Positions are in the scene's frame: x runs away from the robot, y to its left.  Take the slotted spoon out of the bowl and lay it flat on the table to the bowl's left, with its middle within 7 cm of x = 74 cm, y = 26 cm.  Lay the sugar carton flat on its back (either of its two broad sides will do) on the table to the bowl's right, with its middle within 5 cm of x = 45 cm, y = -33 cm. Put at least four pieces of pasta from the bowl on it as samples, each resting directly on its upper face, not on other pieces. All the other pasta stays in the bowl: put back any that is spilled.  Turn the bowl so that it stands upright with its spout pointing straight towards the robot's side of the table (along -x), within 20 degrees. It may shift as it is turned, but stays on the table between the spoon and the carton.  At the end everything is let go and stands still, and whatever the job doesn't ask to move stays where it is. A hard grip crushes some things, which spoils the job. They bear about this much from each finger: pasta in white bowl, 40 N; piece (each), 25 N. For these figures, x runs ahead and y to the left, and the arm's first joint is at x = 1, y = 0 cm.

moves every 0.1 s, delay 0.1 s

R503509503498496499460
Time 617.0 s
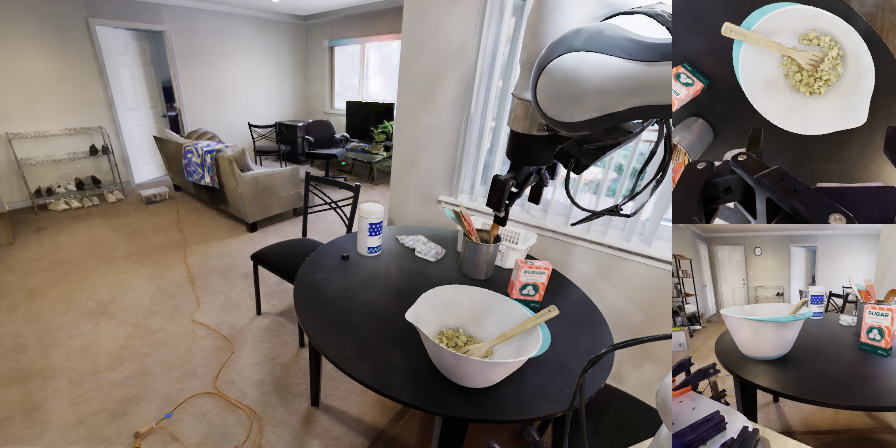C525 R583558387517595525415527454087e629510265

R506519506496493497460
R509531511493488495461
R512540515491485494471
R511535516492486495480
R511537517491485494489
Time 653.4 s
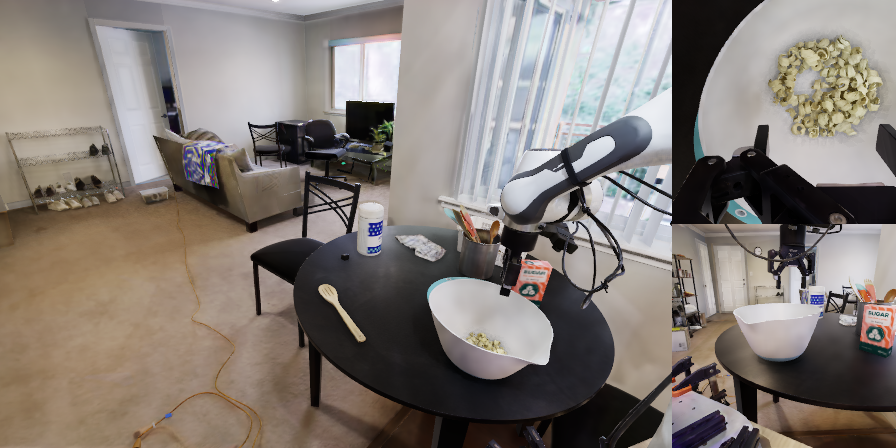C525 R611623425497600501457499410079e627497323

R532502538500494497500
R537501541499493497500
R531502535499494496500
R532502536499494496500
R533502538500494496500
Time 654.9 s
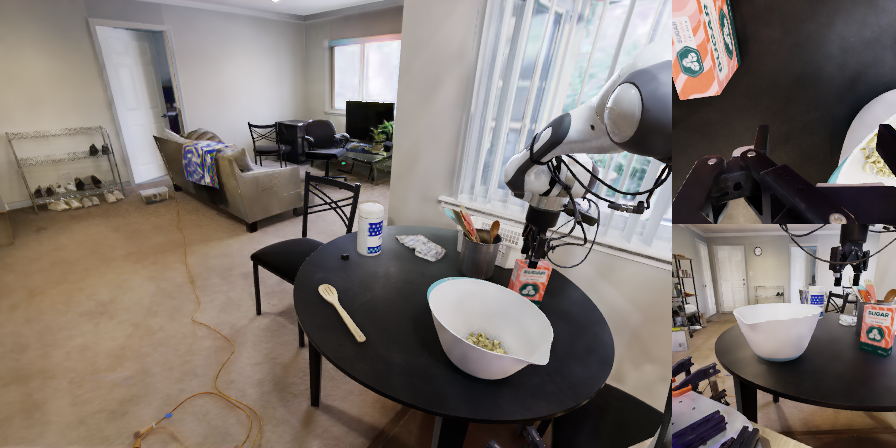C525 R642621455497600501473500404079e611506350

R531504537499494497500
R531504538499494497500
R531504540500494497500
R526504534500495497500
R523505531499495498500
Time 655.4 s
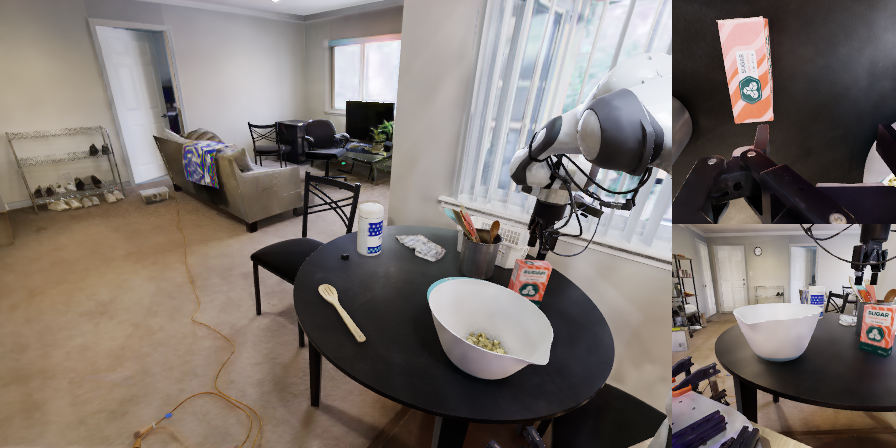C525 R653621464498600501478501402079e612512360

R519505528499495498500
R518505527499496498500
R516505525500496498500
R514505522500497498500
R510505518500497498500
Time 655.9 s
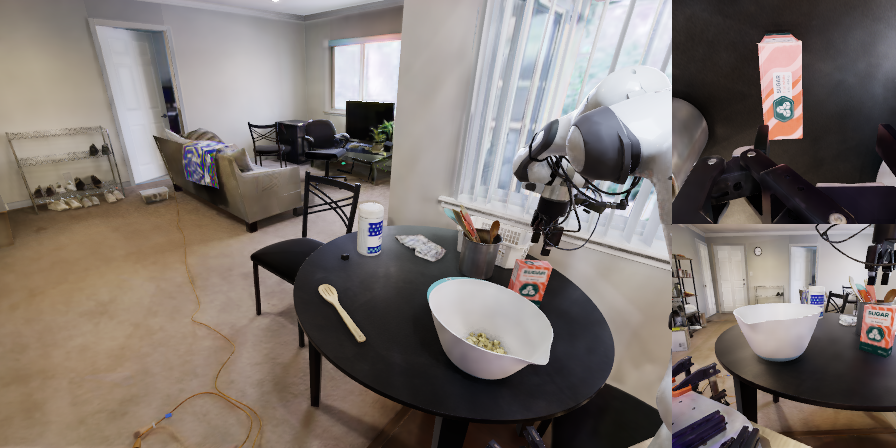C525 R658621470498600501481500402079e613516365

R509504517499497498500
R508504516499497498500
R509504517500497498500
R510504517500497498500
R509505515
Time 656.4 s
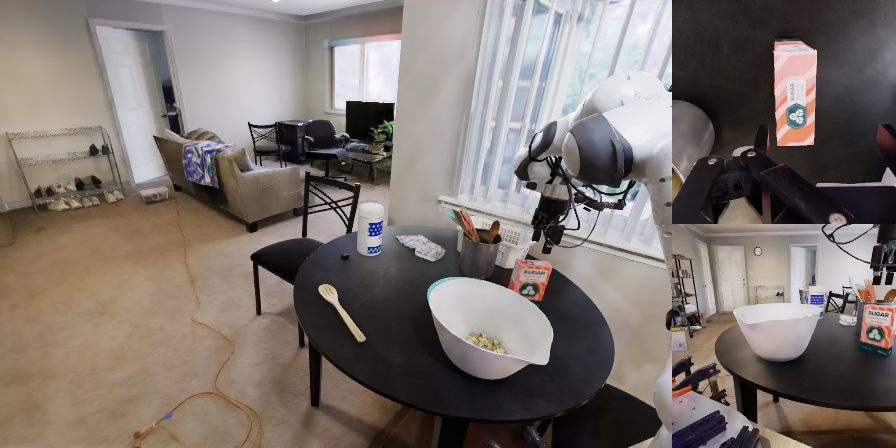C525 R661621472499600500483500401079e614519368

R507505513
R505505512
R503504511
R503504510
R503504509
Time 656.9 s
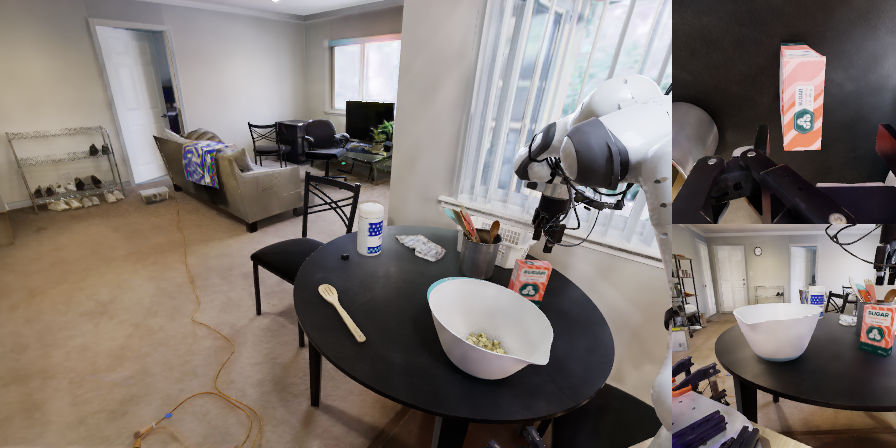C525 R662621474499600500484500401079e615520370

R503504506
R502502503
hold
hold
R499497499
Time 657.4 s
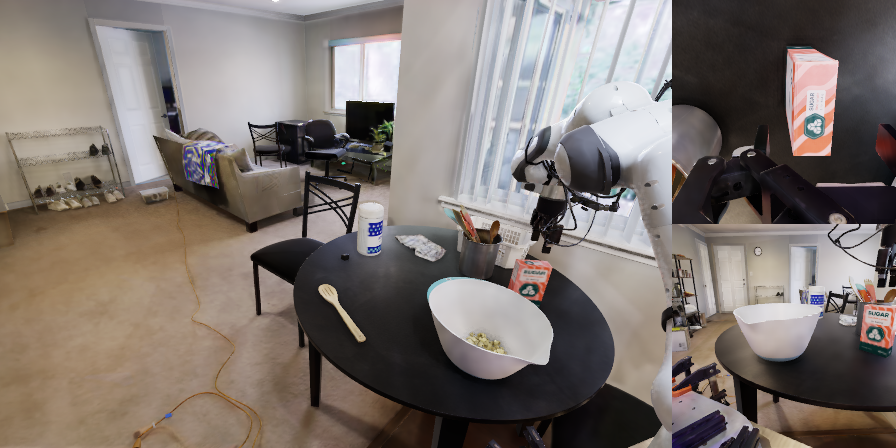C525 R663623476500600500485500401079e615522371

R499498499
R499499498
R499499498
R499499498
R499499498
R499499498
R499499498
R499499498
R499499498
R499499498
R499499498
R499499498
R499500498
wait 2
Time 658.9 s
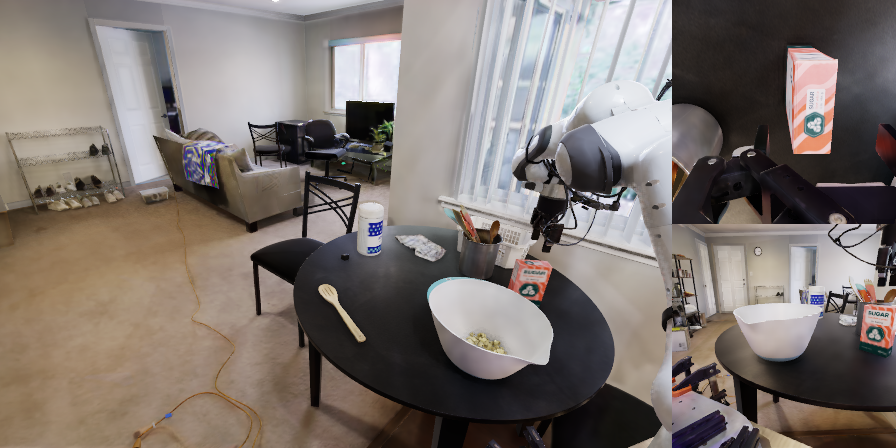C525 R663622476500600500485500401079e615522371

hold
hold
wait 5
R500512500
R499524499
R499535500
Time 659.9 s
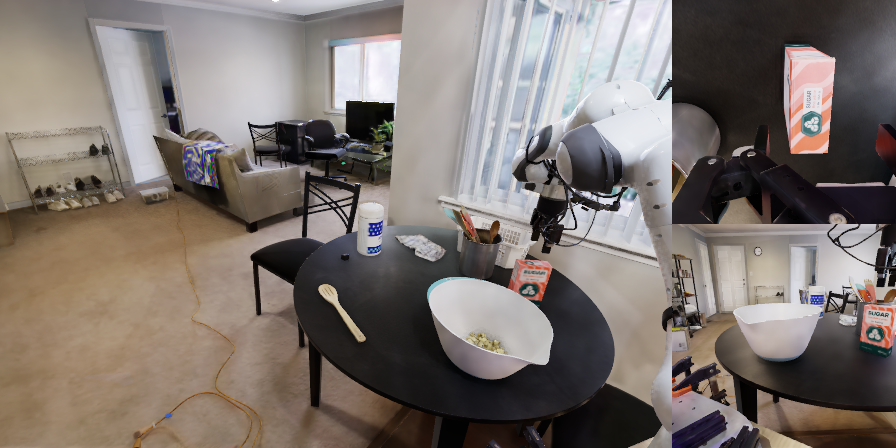C525 R662624475499600500485499401079e615522371

R500539501
R503536503
R505533505
R507528506
R507524507
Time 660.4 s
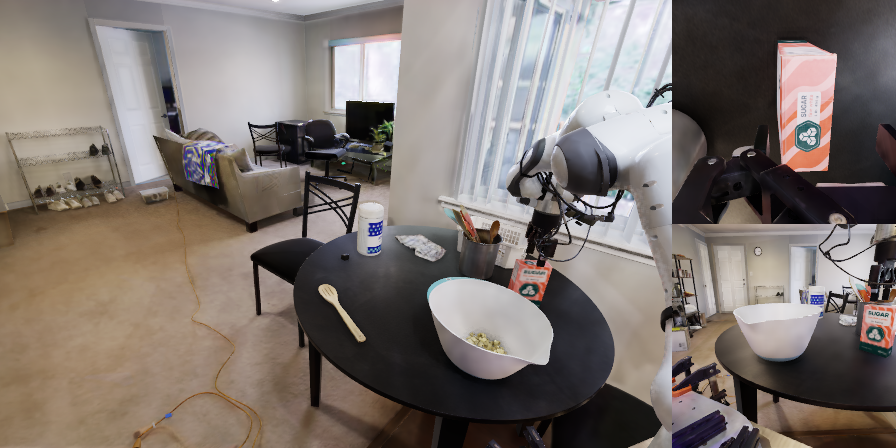C525 R660635473499600499484499401079e614524373

R507521507
R507518507
R507517507
R507517507
R507517507
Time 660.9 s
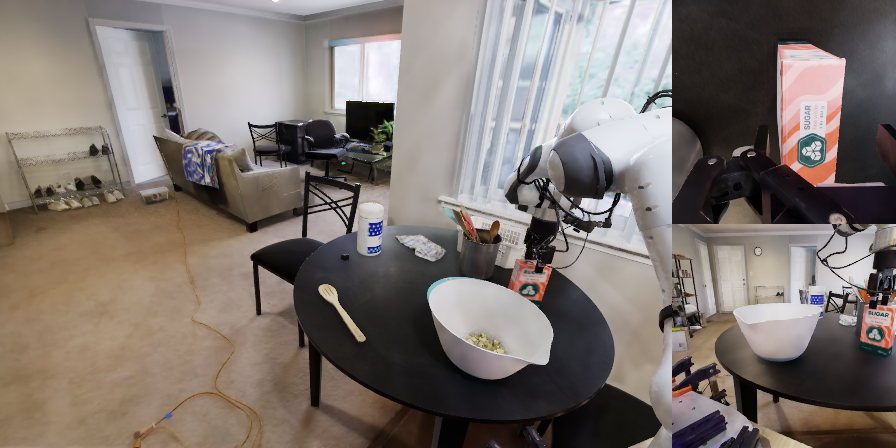C525 R660639474499600499484499401079e614526374

R507517507
R507514507501499499460
R507511507501499499460
R507509507501499500460
R507507507501499500460
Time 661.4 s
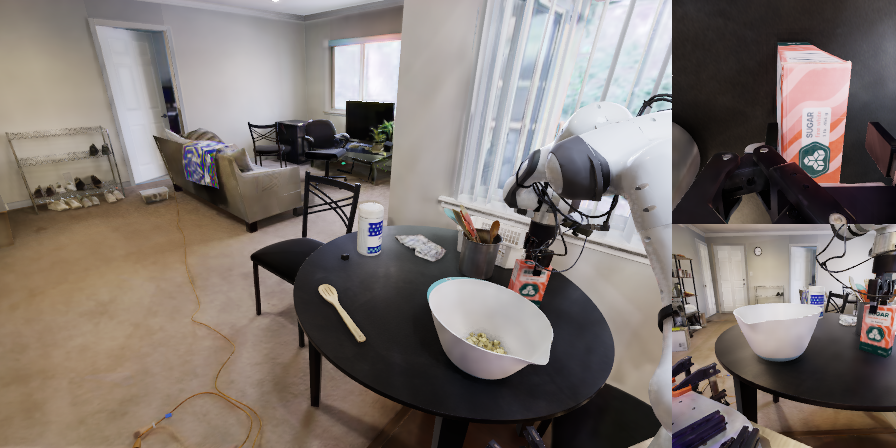C525 R660642473499600499485499401057e614527375

R507507507501499499460
R507507506501499499460
R505506505500499499460
R504506504500499499461
R504506504500500499462
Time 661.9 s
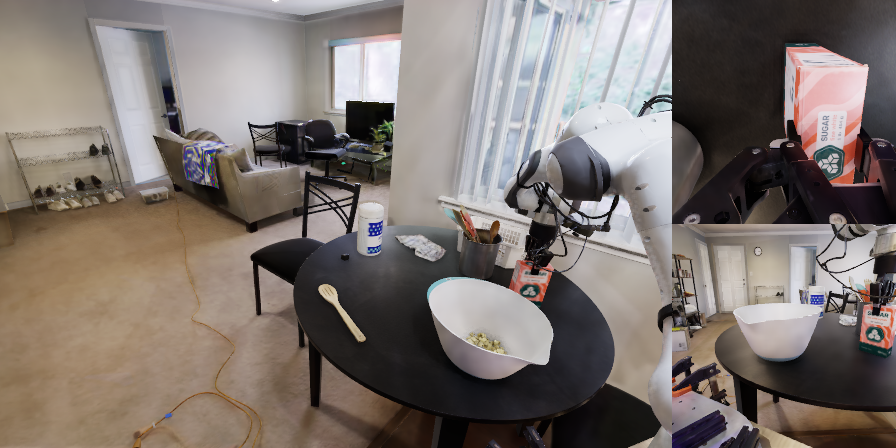C525 R660642474499600500485500401038e615527375

R504506503500500499462
R504506502
R503506501
R503505501
R503505500
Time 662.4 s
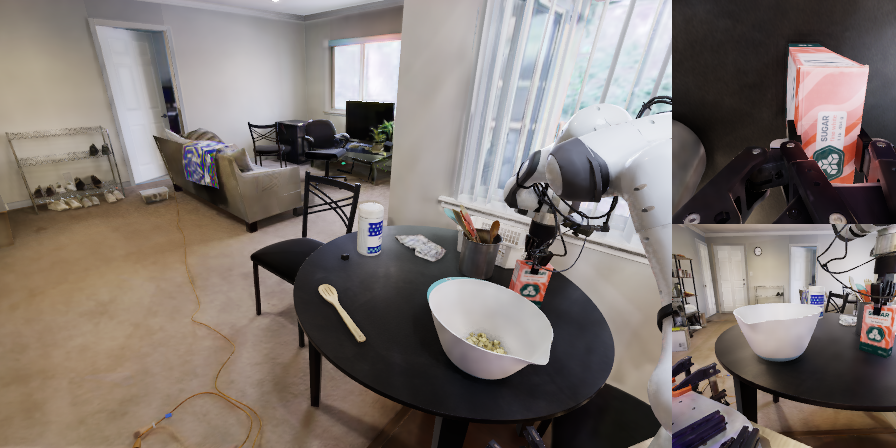C525 R661642475500600501485501401038e615528376

R503505500
R503505500
R503505500
R503505500
R503505500
R503505500
R503505500
R503505500
R503496498498502501490
R504486496497504502490
R505483490495511506490
R504480485492517510490
R503478482491521512490
R502478482490523513490
R500479483490524513490
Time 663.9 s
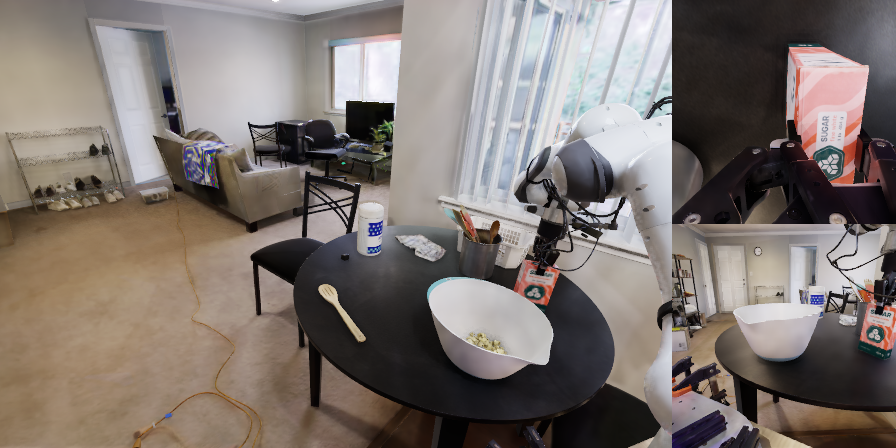C525 R664640470489599493470490405038e620529377

R499480483489525513490
R498482484489525514490
R498484484489525514490
R498486484489524514490
R498486483488524513490
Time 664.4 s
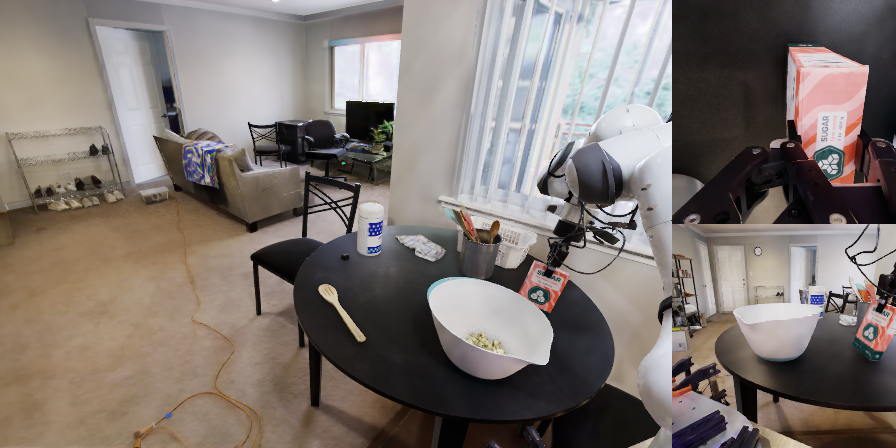C525 R666639463469594488448473419038e627531377

R498487483488524513490
R498487484488524513490
R497488484488524514490
R497489484488524514490
R498490483487524514490
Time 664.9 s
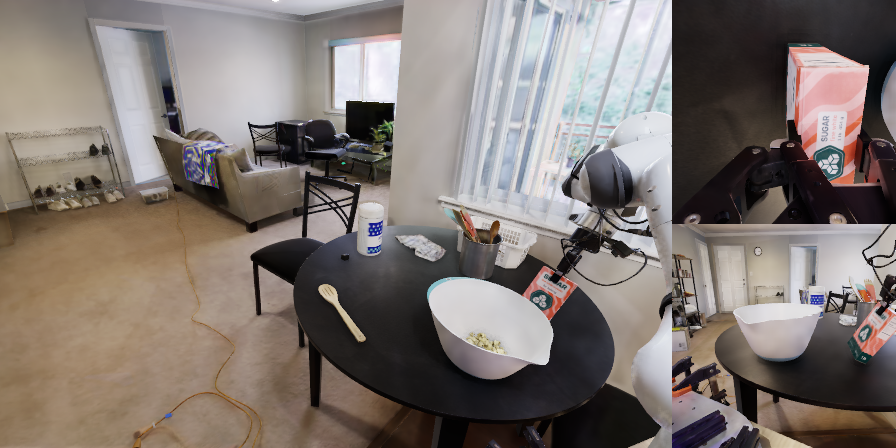C525 R668642456450586489434454441038e635534378

R498490483487524514490
R497491483487524515490
R496492482487524515490
R495494481487524515490
R495495480487524515490
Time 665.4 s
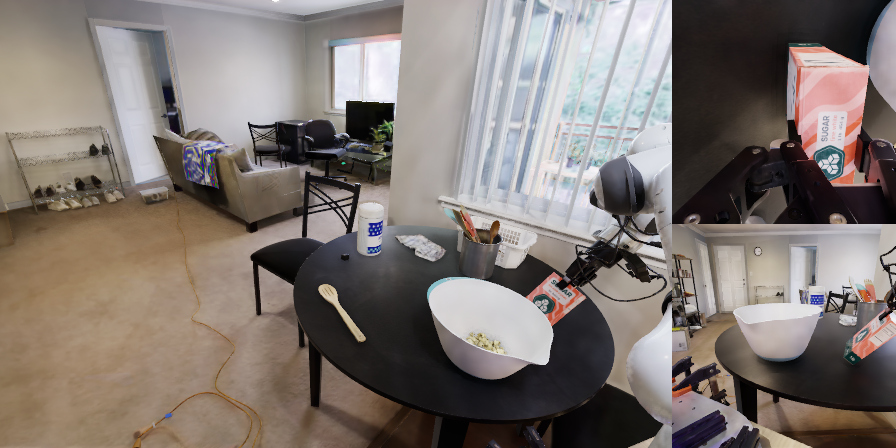C525 R671645450434575496429437468038e643537378

R494497479486524515490
R493498479486523516490
R492499480487522515490
R491499481488519514490
R490495486490514511490
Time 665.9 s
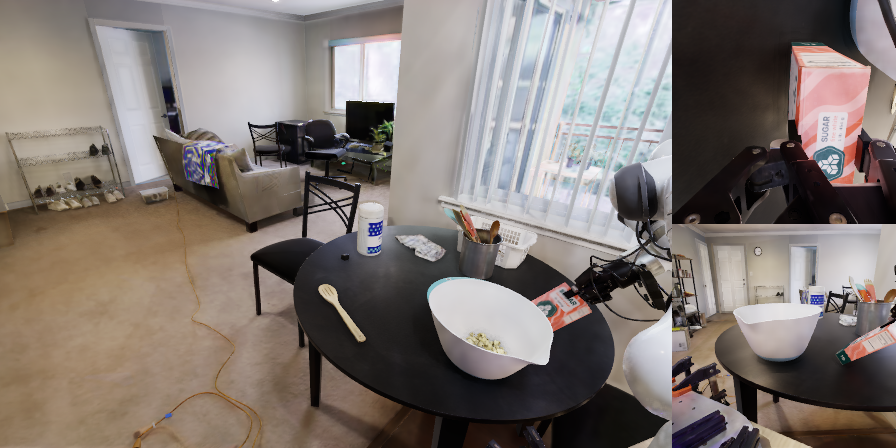C525 R674650444424564508435424495038e649539376

R489494489492510509490
R488494491493508508490
R488494492493507507490
R488492493493506506490
R488494494494504504490
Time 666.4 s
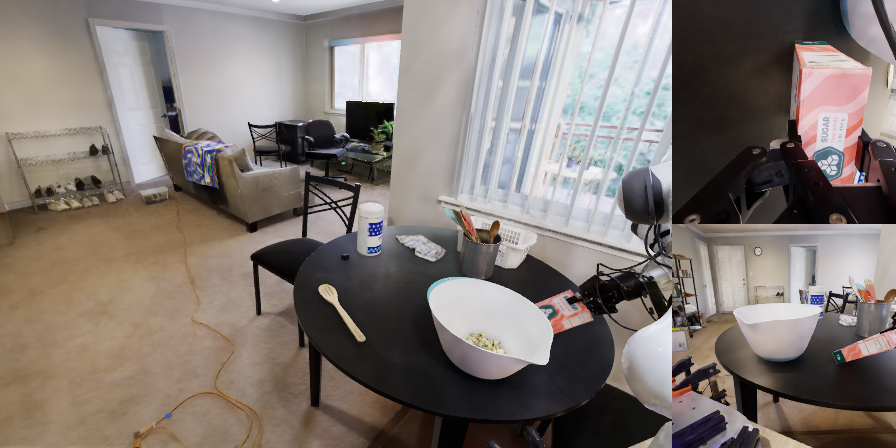C525 R674653442420559514441419504038e652541376

R488496495494502503490
R488498496494502503490
R488501496495502503490
R489500496495501502490
R490499496495501502490
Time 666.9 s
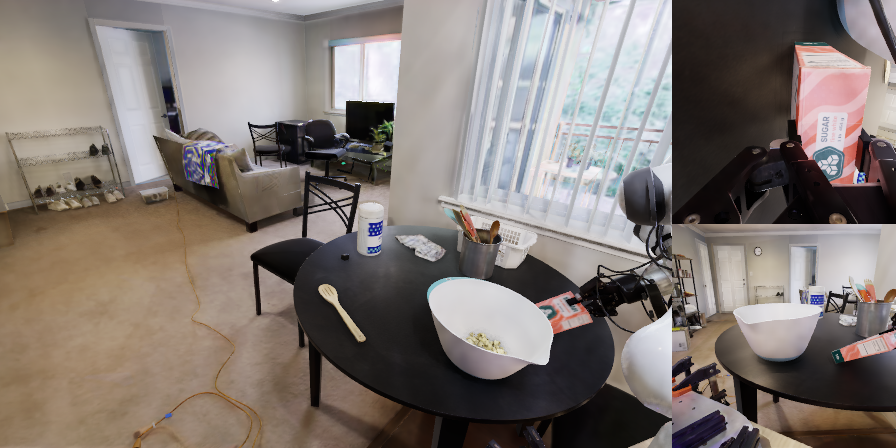C525 R674654442419557515443418505038e652541376

R490499496495501501490
R490499496495500501490
R490498496495500501490
R490498496495500501490
R490498496495500501490
R490498496495500501490
R491498496495500501490
R493497496496500500490
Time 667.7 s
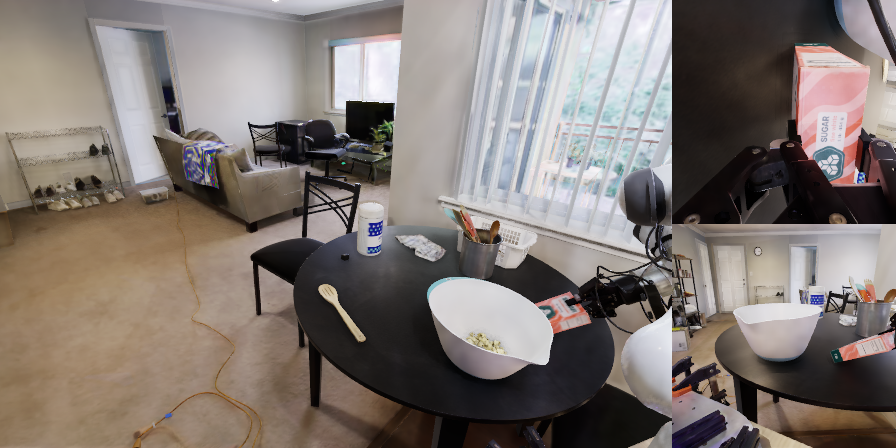C525 R672654441419556515444417507038e653541376

R496497497
R498497497
R500497496
R501497496
R501497496
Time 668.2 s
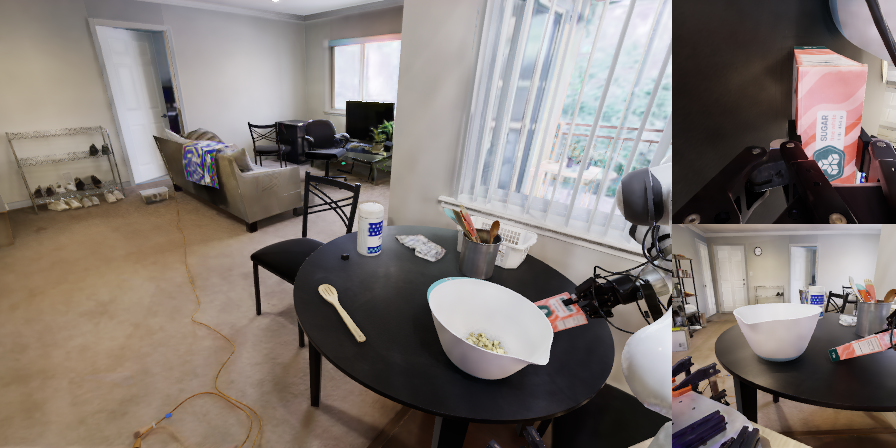C525 R671654442419556513444417509038e652541376

R501497496
R505505497500500499540
R508514498501500500540
R511522498501500500540
R512528500501500500535
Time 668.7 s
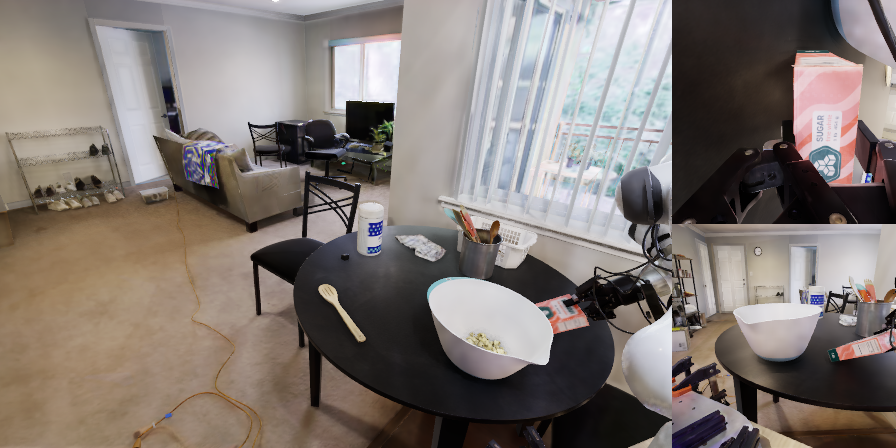C525 R671656439419558512443419511055e652542376

R512530503502500501526
R512531506503499501517
R514527509505499502508
R517524510505499502500
R522516510506499502500
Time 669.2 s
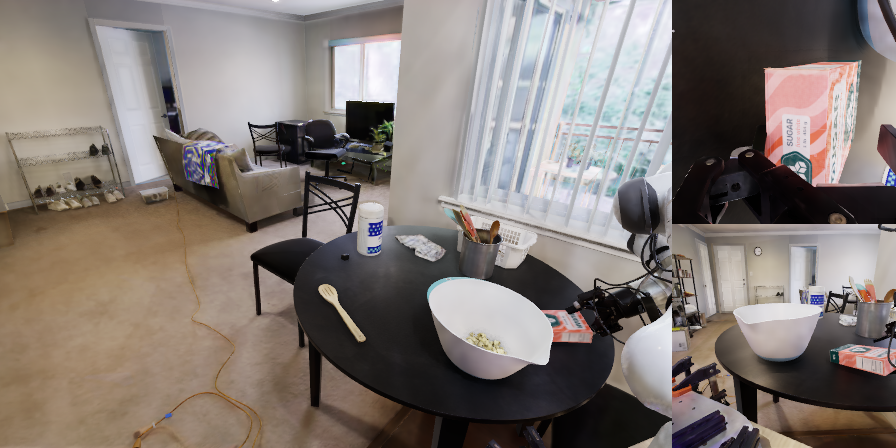C525 R674666437420559511443419514081e654547378

R526510510506499502500
R527501509506499502500
R526493508506499503500
R522475505505498502500
R519461504504497502500
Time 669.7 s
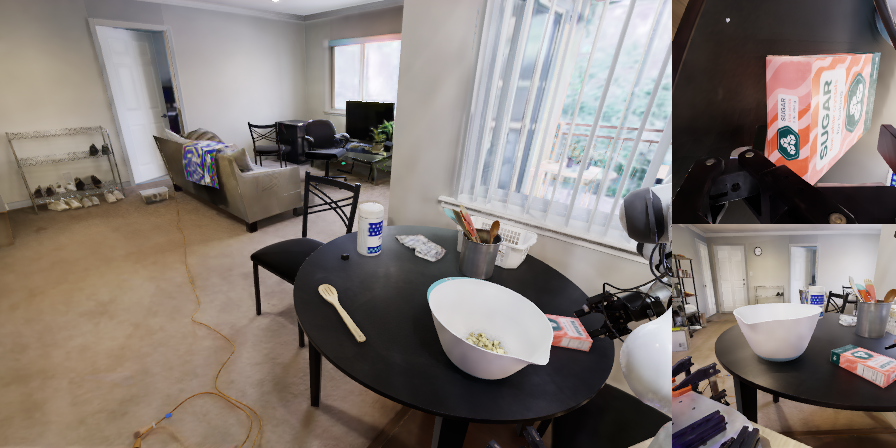C525 R682666437421560512442420513081e657548377

R503446499505493495460
R490435495505491489460
R473431490506488484460
R461433487507487480466
R451440482508486479475
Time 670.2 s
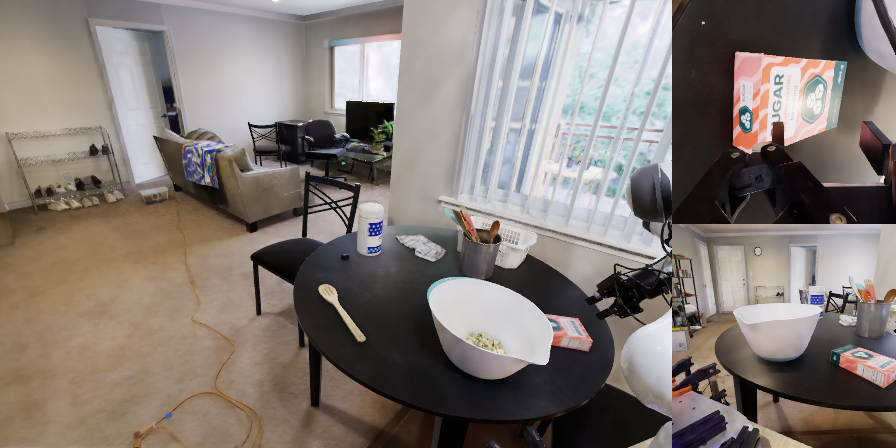C525 R681646435430571504429430504049e649533371

R446446478508485478485
R446458475508487481494
R449467474507489483500
R454475475506491486500
R456483476506492487500
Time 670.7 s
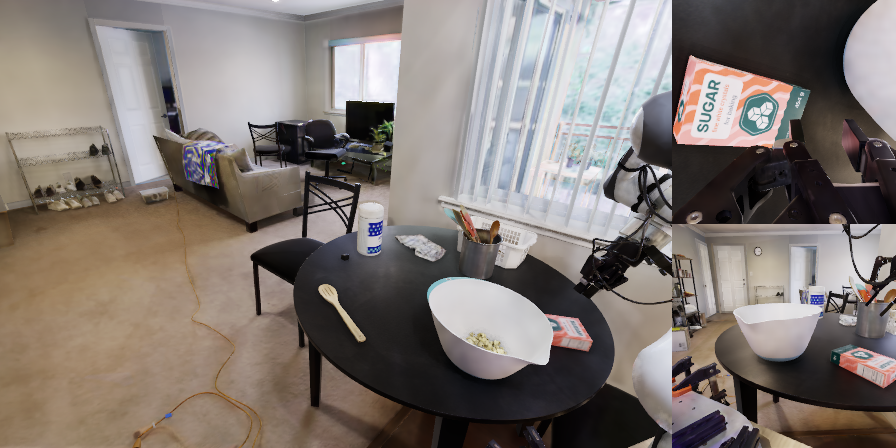C525 R664631428452587497414452486034e631509354

R456488477506493488500
R455490478506493488500
R465491484505495491500
R464492485505496491500
R464493485505495491500
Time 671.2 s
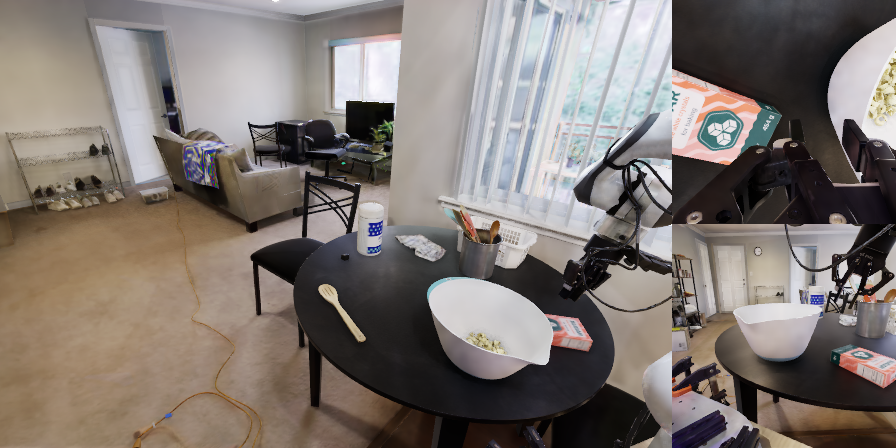C525 R649629420466594496409466475034e626500335

R460495484505495489500
R467495488504496492500
R466494488504496492500
R466495487504496491500
R463496485504495489500
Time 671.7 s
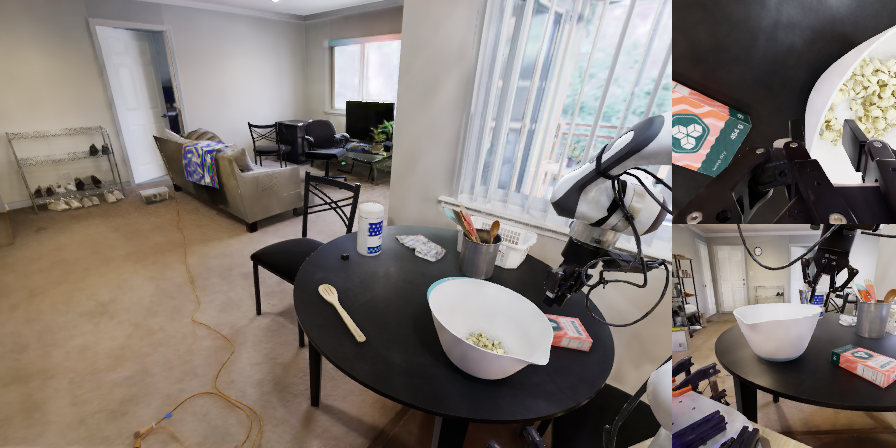C525 R635630414480598496408479467034e625497323

R469495489504496492500
R468498488504496492500
R469501488504496492500
R465505486504496491500
R472504490503497493500
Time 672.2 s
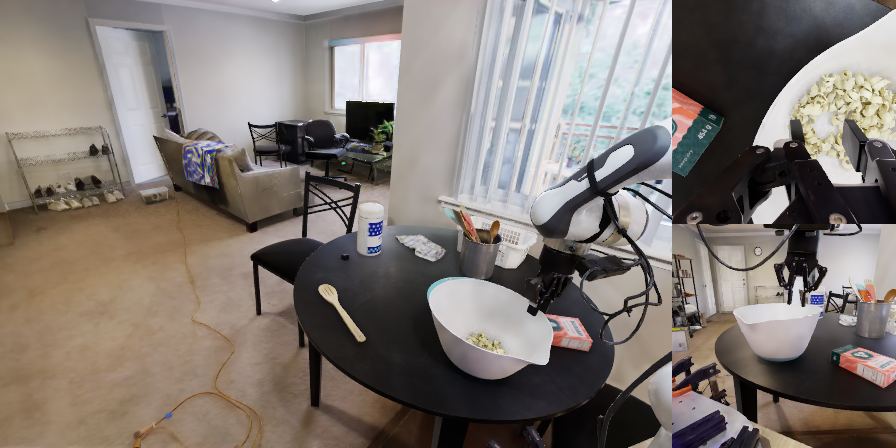C525 R622631408493600498409492459034e624496315

R473511491503498495500
R476517492502499496500
R477521493502500496500
R483518496501500497500
R487519499
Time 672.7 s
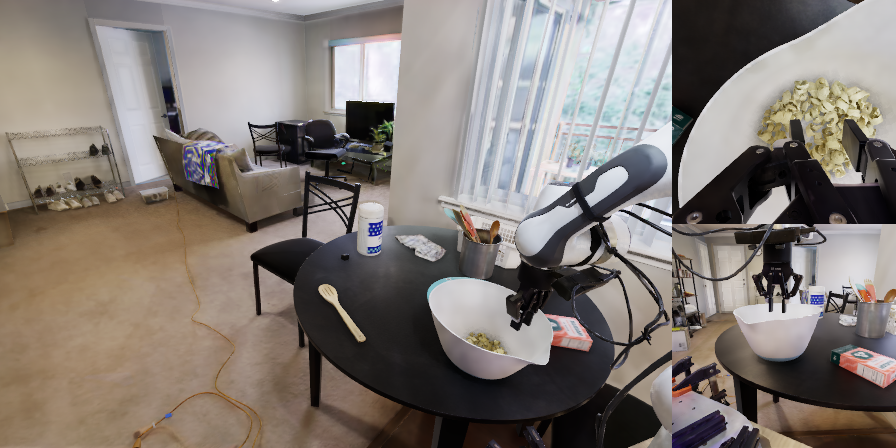C525 R611637402499600500411499455034e622496314

R491520503
R494520504
R494519505
R495517505
R496512507
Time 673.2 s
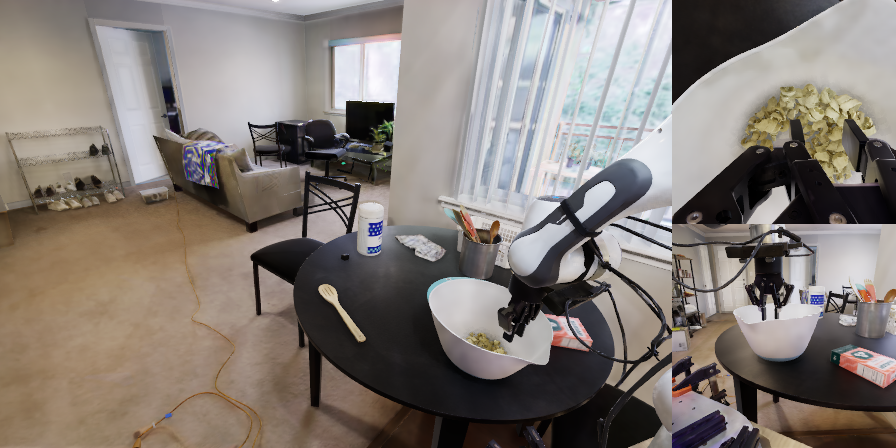C525 R607643400500600501411500455034e620496318

R496510507
R496510507
R495510506
R495511506499503501500
R495510506499503501500
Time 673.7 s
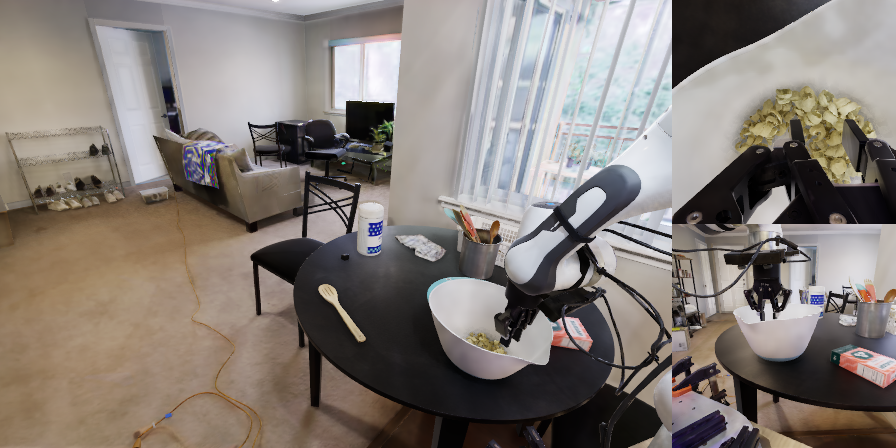C525 R606646400500600501411501454034e619496321

R496508506499503501500
R497506507499503501500
R498504507500503501500
R498503508500503501500
R498503508500503501500
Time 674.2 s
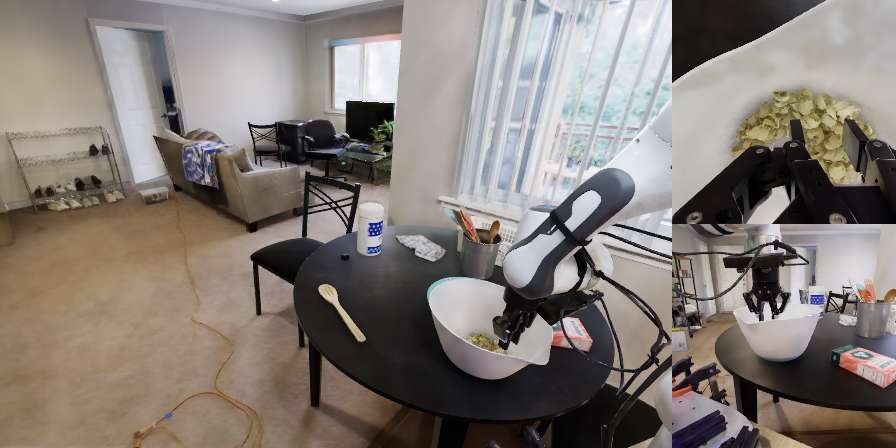C525 R606647400501600501411501454034e619496323

R498503507499503501500
R499503507
R500502507
R501501506
R501500504
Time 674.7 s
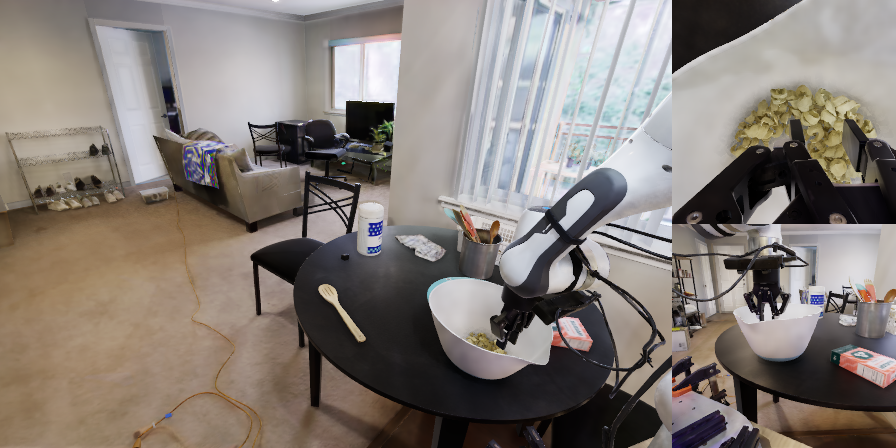C525 R605648401500600500410500457034e618497324

R502500502
hold
R502499499
R502499498
R501499498
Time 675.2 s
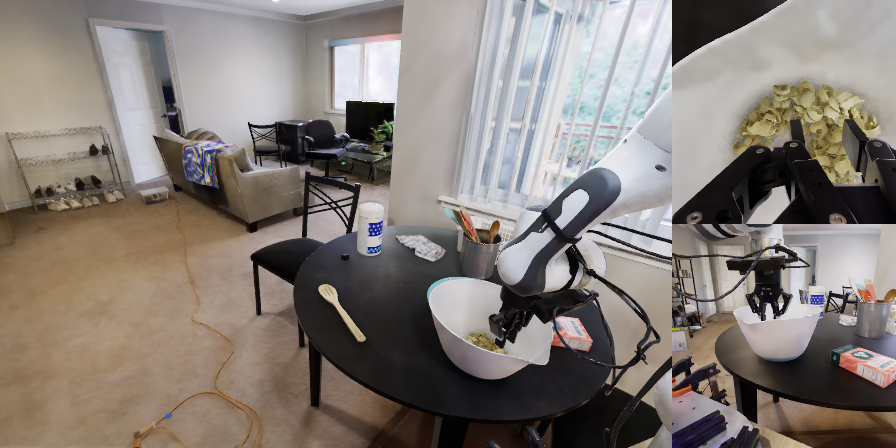C525 R605648402500600500410500457034e617497326

R501499498
R500499498
R500499498
R500499498
R500499498
